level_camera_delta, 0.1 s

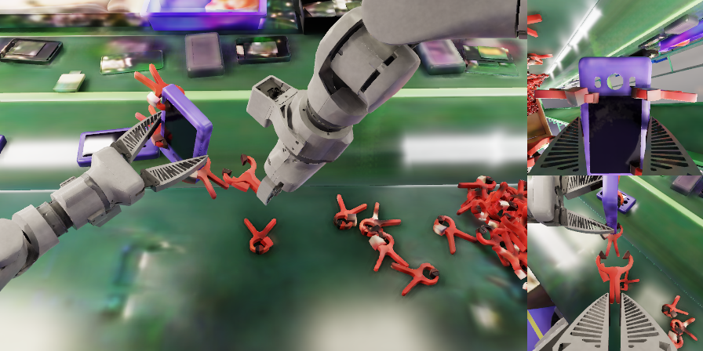R 10 562 463, -27 93 25, 68 0 74, 17. L -152 564 596, 69 0 72, -69 -30 66, 109. Camera 813, 0 75 67, 100 0 0

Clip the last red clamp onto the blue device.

R490492507501501501483 L500500500500500500461
